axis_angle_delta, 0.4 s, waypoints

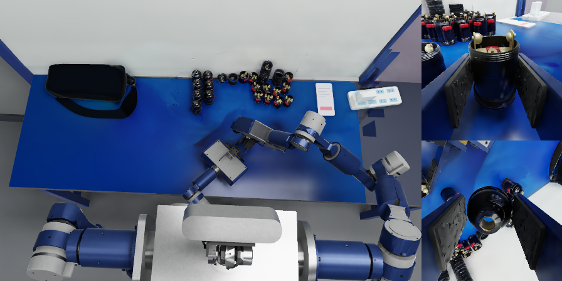R 404 -52 179, 40 47 -79, 17 81 57, 40. L 406 -98 40, 71 -67 -22, -69 -73 0, 35. Camera 1 37 1297, 30 0 -95, 5 -100 1

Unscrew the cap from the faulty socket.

right position: 0.0 0.0 0.0; gripper: 0.0
left position: 0.4 -0.5 -0.4; rotation: 0.50 -0.73 0.47 0.2; gripper: 0.0
